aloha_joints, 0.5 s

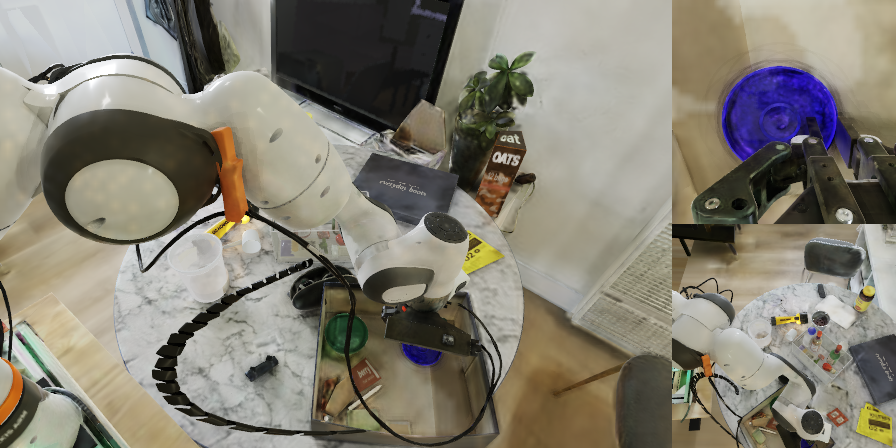R joints -30 50 -4 -96 8 147 -63, 545 -379 21, 0 0 -100, -39 92 0, 18. Camera 133 -465 742, 59 41 -70, 59 -81 3
[-0.530, 0.873, -0.074, -1.670, 0.138, 2.557, -1.105, 0.21]

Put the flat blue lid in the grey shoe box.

[-0.525, 0.804, -0.081, -1.709, 0.129, 2.526, -1.102, 0.21]
